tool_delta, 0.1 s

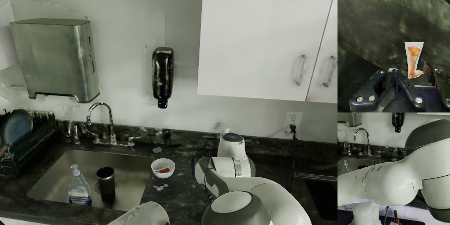R 217 795 723, 1 100 2, -94 2 -35, 48. Camera 835, 0 45 89, 100 0 0

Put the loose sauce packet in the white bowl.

R498503499499498500499
